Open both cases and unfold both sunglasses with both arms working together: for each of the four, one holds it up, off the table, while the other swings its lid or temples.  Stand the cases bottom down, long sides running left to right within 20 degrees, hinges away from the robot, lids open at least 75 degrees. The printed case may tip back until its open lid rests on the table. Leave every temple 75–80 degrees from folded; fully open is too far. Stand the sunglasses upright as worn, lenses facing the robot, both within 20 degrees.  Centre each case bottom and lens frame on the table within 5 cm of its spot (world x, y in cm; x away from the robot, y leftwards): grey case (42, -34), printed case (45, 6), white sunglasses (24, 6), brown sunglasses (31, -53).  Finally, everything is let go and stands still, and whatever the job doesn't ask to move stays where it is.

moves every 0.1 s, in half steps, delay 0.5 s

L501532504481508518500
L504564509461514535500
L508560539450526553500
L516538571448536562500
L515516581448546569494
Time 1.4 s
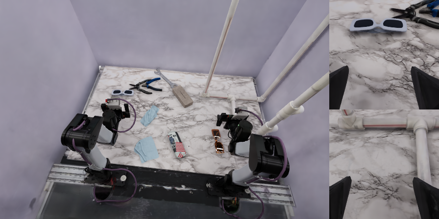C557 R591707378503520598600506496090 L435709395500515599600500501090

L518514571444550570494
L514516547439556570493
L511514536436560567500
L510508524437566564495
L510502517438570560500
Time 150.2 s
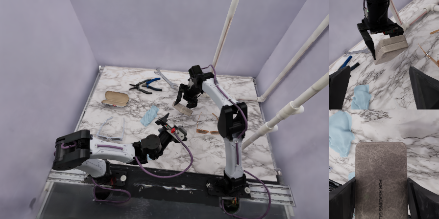C557 R524703387459591507587541475067 L518671347560492580573545449088

R492442469494506507490 L499496502
R491444473496504505490
R491444473496502505490
R492450475
R495464482
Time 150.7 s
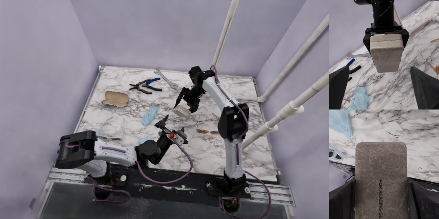C557 R524698378458591494582535455067 L516668346556487582578542454088

R499484489
R501502496
R502510501
R501512504
R500512506
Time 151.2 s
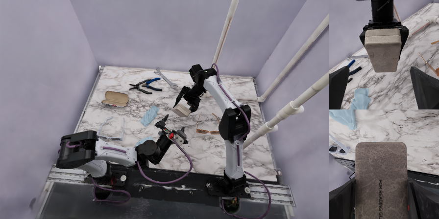C557 R522692376456590494581536453067 L516668346556485582578542454088

R500512506
R500512506
R500512506
R501512504
R501512504
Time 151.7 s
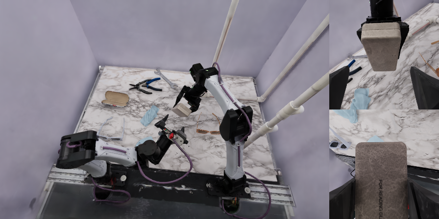C557 R522690374456589493580536453067 L516668346556485582578542454088

R501510504
R501508504
R501506504
hold
hold
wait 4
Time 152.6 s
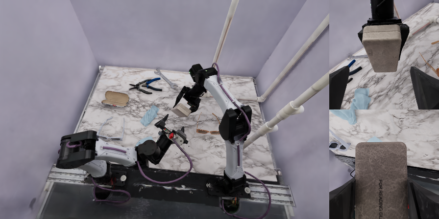C557 R522691374456590492580535452067 L516668346556485582578542454088

L509528513487498511500
L516556523476498520500
L525548546470492519500
L533524555471490509500
L535506553475490501500
L529502539480494499500
L523504529482496499500
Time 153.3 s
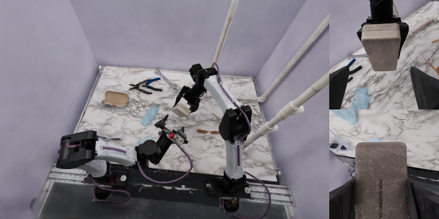C557 R522691375456589493580536453067 L516670347555488583577544454088

L522500525484496500500
L523496523486496498500
L521492520488496497500
L518492517490496497500
L516490517491496495500
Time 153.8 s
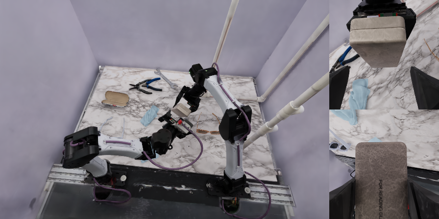C557 R522691375456589493580536453067 L519675358549506587578543454088

L515486512493496494500
L515484514495496495500
L515484514495496495500
L513482512498498493500
L512482509498498493500
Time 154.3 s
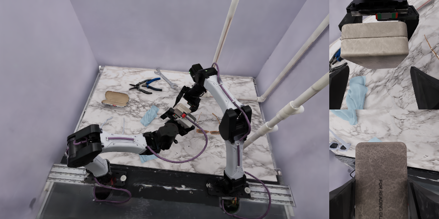C557 R522691375456589493580536453067 L521677361547512588578542453088

L512480503498500491500
L512478503500500492500
L512476503500498492500
L509476505501498490500
L509478505500498492500
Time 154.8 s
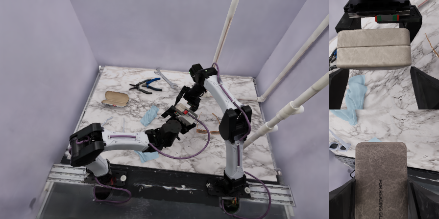C557 R522691375456590493581536453067 L522678364545516588578541453088

L504488501
L502494501
hold
hold
hold
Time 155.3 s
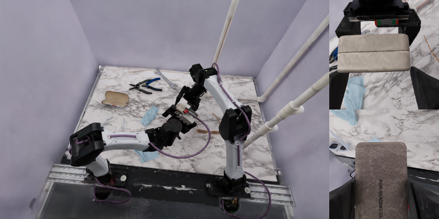C557 R522691375456590493581536453067 L523677364546515588579539452088

L500502500500500500460
L500500500500500500460
L500500500502500501460
L501500498500500500460
L501500498500500500460
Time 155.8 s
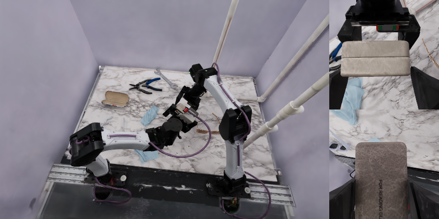C557 R522691375456590493581536453067 L524675364546515588579538452088

L501502498500502500460
R499498496500500500514
R502498494498500499505
R506496502498500499510
R510494509
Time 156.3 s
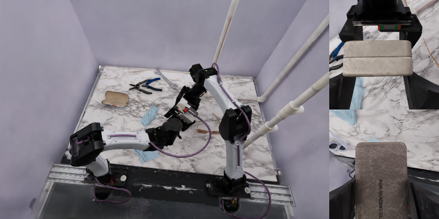C557 R522691375456590493581536453067 L523675364545515588580538453067

R513492514
R513490520499500502500
R512498516
R511500511
R507502504500500500460
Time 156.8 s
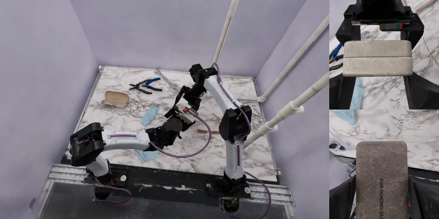C557 R522691375456590493581536453074 L523676364545515588579538453067

R504502501500498500460
R501500502499500502460
R499500502499500502460
R499500502499500502460
R497494518502512509490 L500494500503496497490
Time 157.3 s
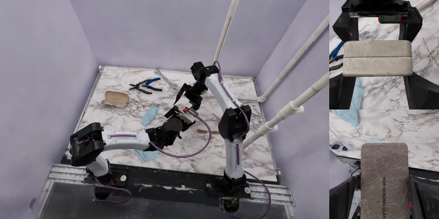C557 R524690377456590494581536453071 L523676364545515588580538453067

R493486533506522516490 L501488502505494491490
R503480540506540524490 L503486505508488488490
R517474544507554529490 L504484507511484482490
R529464545508564531490 L509476507513480477490
R529456545510568532490 L507472504516478473490
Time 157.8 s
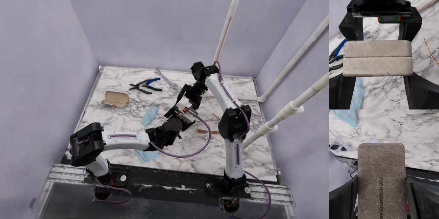C557 R524690377457590494581536453066 L523676364545514588580538453067

R523458544509568534490 L499474502514474473490
R520460541509568534490 L495478503514474473490
R519464538509568536490 L492482500511472474490
R517466536509568536490 L490484499511474474490
R517470530506568537490 L488486497509474475490
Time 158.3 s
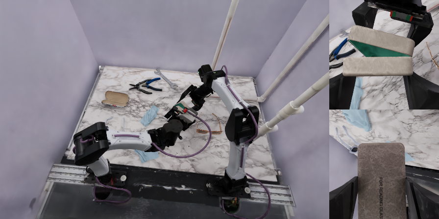C557 R527690379445584502563543436066 L523676366540510591584535459067

R517474528506568537490 L487490496509474475490
R515486514503564534490 L487494494506474477490
R512496503500560531490 L488500492506476479490
R509500496497548524490 L489500493503480482490
R506504493497538518490 L491500495504484487490
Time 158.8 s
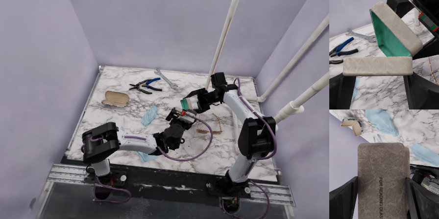C557 R533688381436572527522552417066 L522675366527499596594523474067

R504500501497526510490 L492496498502488492490
R500498506500518506490 L494494500502492494490
R500496506501512502490 L496494501501494496490
R502498507502510501490 L498496499
R505498505502510499490 L500496500
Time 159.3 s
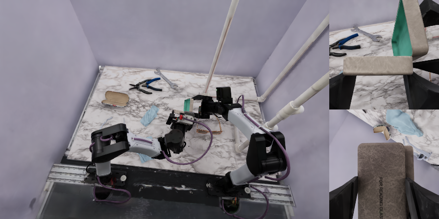C557 R536689378436562545490552415066 L521676364517494598598514484067

R505498505502508499490 L500496500
R505498505502508499490
R505500505502506499490
R505500505
R505500505
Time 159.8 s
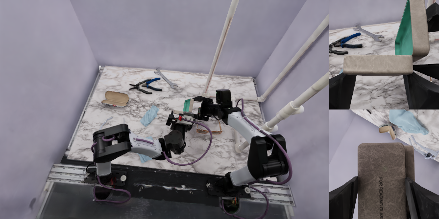C557 R536689378436560548484550415066 L520676364514493599598512487067

R503500503
hold
hold
hold
hold
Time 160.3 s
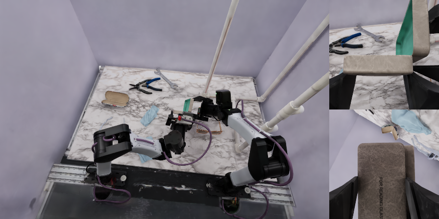C557 R536689378437560549481550415066 L520676364513492599599510488067

hold
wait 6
R501502502501500498514
R499502502501500498505
R499502502501498498505
R493496496499496504500
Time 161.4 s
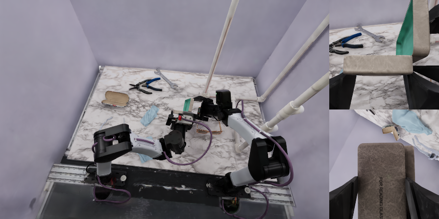C557 R536689378437560550480550416066 L520676364512493599599510489067

R490494491498494508500
R489494493498494508500
R489494493496494507500
R491496487496490507509
R492498483496488505509
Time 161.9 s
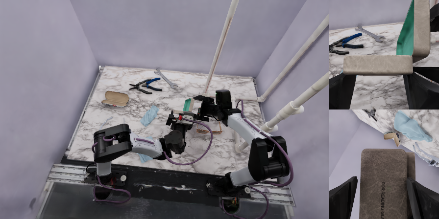C557 R537690379442562553481552417072 L520675364512493599599511489067

R511504476496484505510 L506500500500504506490
R531508471495480503500 L511498499503508511490
R551500487495472505496 L514494502508516525490
R560488502496462507494 L516488502511524536490
R557466526506452510486 L515484504516530548490
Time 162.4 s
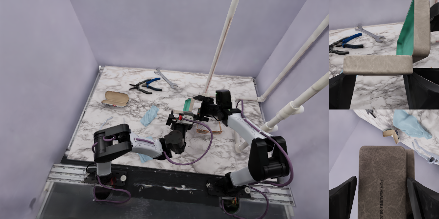C557 R536689379439560551482552416077 L520675364512493599599511489067

R554448536515444512490 L509482505520532555490
R543446524522440510484 L503478505525534559490
R535448510526440509490 L501474504527534559490
R515454490530444504484 L504472501530534558490
R504458478533446501490 L505474497532536557490
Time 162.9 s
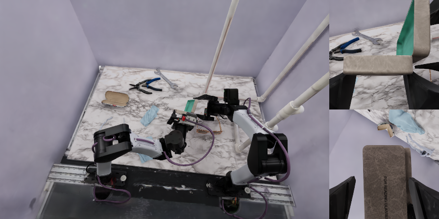C557 R544688380432558544490552415076 L524675363521492597596521481067

R482454466536452496484 L504476493535536555490
R469450462540454490490 L503478490537536554490
R449440453541460486484 L499478489537532547490
R433426448544462485490 L497476489536528543490
R435426451537468485490 L492478492529522531490
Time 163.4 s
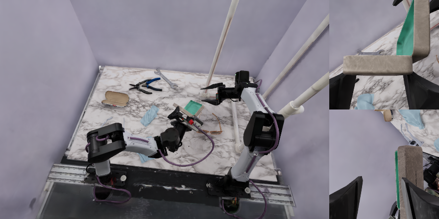C557 R553679391419550532513567427054 L527672363545491589578554467067

R448422455535478487500 L489480495523516523490
R476436468525488490500 L486482498515508512490
R490460476514496494500 L485486502511502505490
R500476485505498495500 L482488503508498500490
R501486488 L482488505506496500490
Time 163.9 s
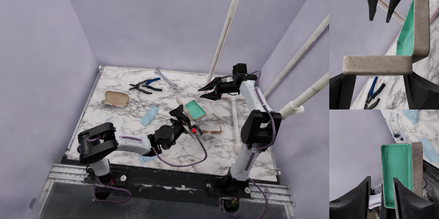C557 R546670388416549524534581453032 L530671361565493575550579465067

R503484488 L479488507505496497490
R503484490 L482484505504496495490
R501484490 L486482505504496493490
R500486492 L493484502502498492490
R500492494 L498488501502498494490
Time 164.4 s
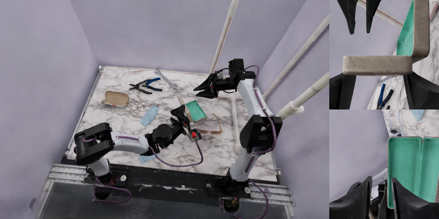C557 R540663384416549523540585466029 L531670360571494570540586467067

R501494496 L498496501
R501496498
hold
hold
hold
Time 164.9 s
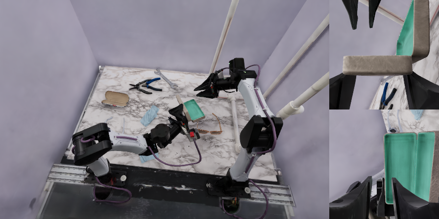C557 R540662383417550523541584466029 L529669360570492571541586469067

hold
hold
hold
hold
R488502507504504501500
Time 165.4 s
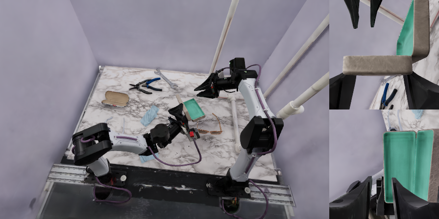C557 R540661383417550523541585467029 L528668360570491571542586470067

R473502513508508500500
R455512496506506500500
R443518482
R444522476499502502500
R455522481
R474518497
R479518502498504501500
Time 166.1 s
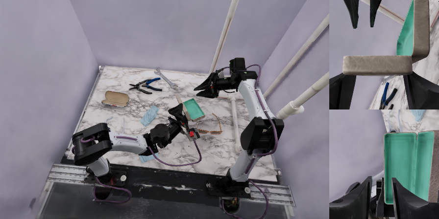C557 R539661383417550525541585468029 L528668360570491571542586470067

R479518502
R476520497
R477522494
R478516496
R482514499
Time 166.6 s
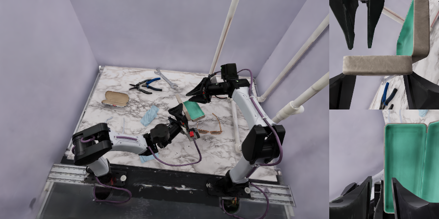C557 R530663377417549525542586470029 L528668360570491571542586470067

R487514501
R487516501496502499500
R487518501
R487516501
R491516502
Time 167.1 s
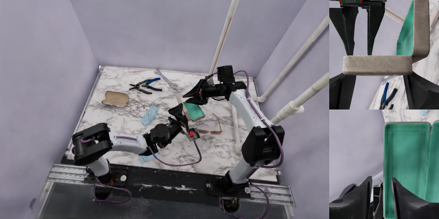C557 R526664376417549525542586470029 L528668360570491571542586470067

R495516503
R497516503
R497516503
R497514503
R497512503
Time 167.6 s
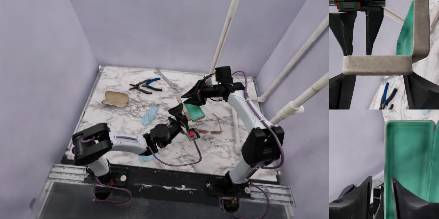C557 R524665375417550525542586470029 L528668360570491571542586470067

R497506503
R498504501
R499504502
R500504500
hold
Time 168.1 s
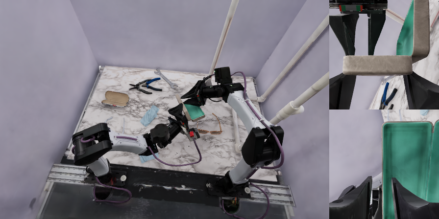C557 R524666375417550525542585468029 L528668360570491571542586470067

R500502500500500500471
R500502500500500500471
R500502500500500500481
hold
hold
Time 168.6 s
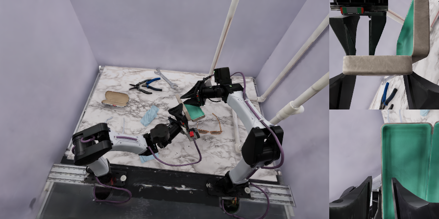C557 R524666375417550525542585468029 L528668360570491571542586470067

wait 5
R500500500500500500514
R500500500500500500506
R500500500500500500505
hold
hold
hold
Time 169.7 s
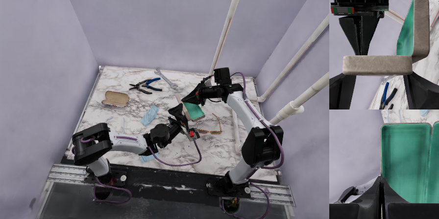C557 R524667375417550525542585468002 L528669361569491571542586470067

hold
R498500499500500500507
R498500499500500500507
R494502498500500500508
R490502497
R490502497
R490502497
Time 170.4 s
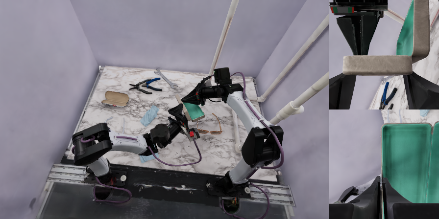C557 R524667375417550525542585468006 L528669361569492571541586470067

R496498499
R498496499
R500492500
R500492500
R500492500
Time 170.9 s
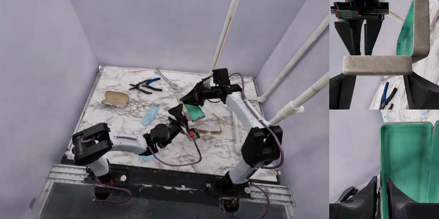C557 R523668375417550524542585468014 L528669361569492571541586470067

R500492500
R500492500
R500494500
R500496500
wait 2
R500500500498500499486
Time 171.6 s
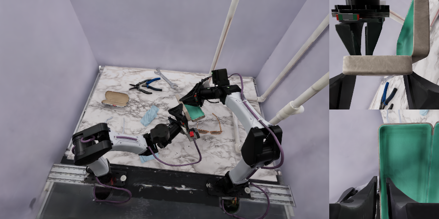C557 R522668375417550525542585468014 L528669360570492571541586470067

R500500500498500499486
R500500500498500499492
hold
hold
hold
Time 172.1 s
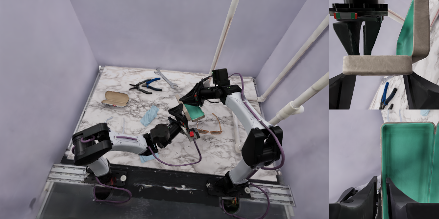C557 R522667374417550525542585468011 L528669360570492571541586470067

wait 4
L502498499500500500514
L502498499500500500507
L502498501500500500507
L502500501
hold
hold
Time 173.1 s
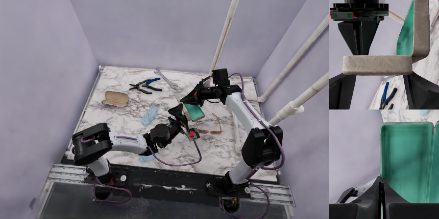C557 R522667375417550525542585468003 L528669361569491571542586470067

hold
L489510495498502501510
L478520490496502501510
R501506502507496498498 L445548495484500506508
R504512501514492494498 L413568501473498509500
R503532503531480484498 L378556535458486501500
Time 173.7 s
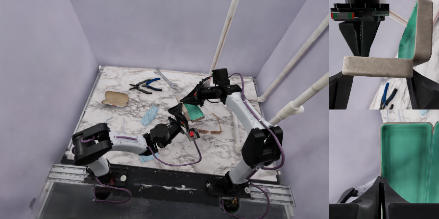C557 R522667374418551525542584467002 L528668361569491571542586470074

R503548505547468473498 L359548569447476498500
R502572509560456463498 L345542582438466491493
R501588511569446453498 L335554573430464491493
R506598514574440450498 L331566543425462488491
R510600515577434446498 L328566521420460482495
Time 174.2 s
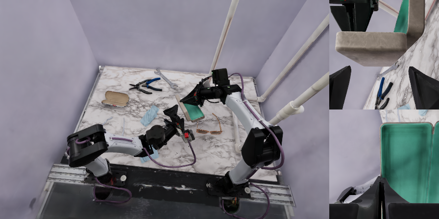C557 R522668374418551525544585470002 L521673360570496571541584465083

R516600519576430448498 L328562490420456474493
R518598519576426448498 L329560467420452468495
R519596522576422450498 L333564435421448462492
R520594524573420452498 L339568414421446455495
R520592526571416453498 L354558396430444452493
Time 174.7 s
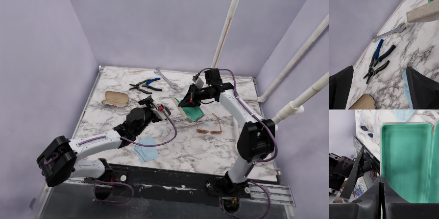C557 R520680376423560520563576517002 L486675378548516586562563453074

R519590530568414455498 L367548387439442450500
R514586531566414458498 L403538399453452460495
R510582532561416461498 L430530416463462467500
R507578529550428468498 L467528445472478480500
R505576526542442474498 L487532465478490490500
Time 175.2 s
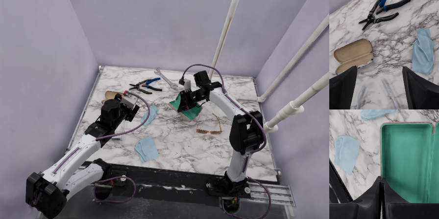C557 R519697378432572513558542570002 L451678372524539589590526464065

R508574515528460481498 L498524477485496496500
R512572509518476486498 L498514485490498497500
R514568502511486491498 L497510489492498498500
R516566496505492491498 L499508489
R516554494502494492498 L496504493
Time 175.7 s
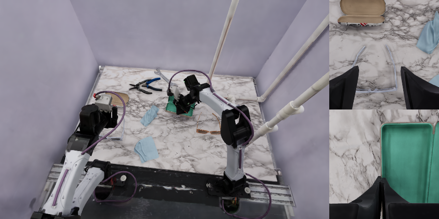C557 R517710380440580508527511596002 L436679361512547587599504485061

R513540497502496492498 L495502495
R513530497504496495498 L496498499
R514526495502496494498
R514526494502496494498
R515524492502498494498
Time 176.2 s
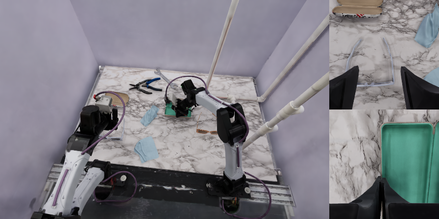C557 R518720381443582506515503599002 L437681359512552585599501485061

R515524492500498494498
R512520493500498494498
R508510500
R506504502
R504504499
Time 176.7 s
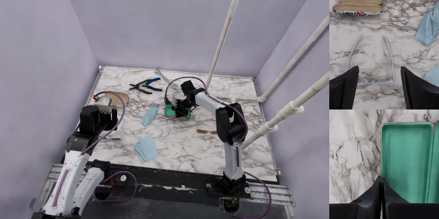C557 R517721381443582506514502599002 L436681358512552584599501486061

hold
hold
hold
R501502498500502500514
R501502498500502500508
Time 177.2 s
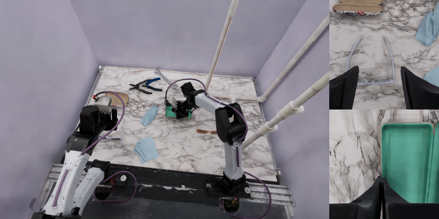C557 R519724380445583506512501599002 L436681358512552584599501486061

R501500498498502499507
R500496500
R500494500
R500494500
R500494500
R502492492496500499511
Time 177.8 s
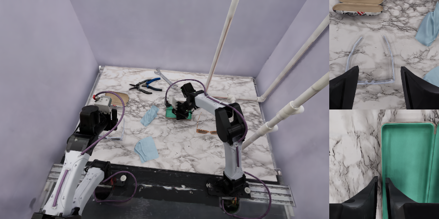C557 R519725380445583506512501599012 L436681358512552584599501486061

R506490485492500498511
R505464489492504498511
R504438499497506497500
R520400510504520499506
R539372511511532499500
R581352491515552500509
